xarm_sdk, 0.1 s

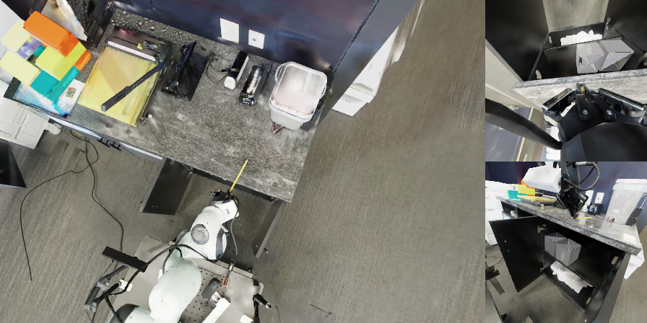R 654 19 438, 53 -4 -85, 9 100 1, 7. Camera 574 -81 1833, 16 7 -98, 40 -92 0
arm.set_servo_cartesian([653.7, 19.1, 438.1, 179.2, 32.2, 174.7])
arm.set_gripper_position(67)

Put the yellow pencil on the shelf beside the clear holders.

arm.set_servo_cartesian([597.6, 16.1, 458.4, 180.0, 28.8, 176.6])
arm.set_gripper_position(0)
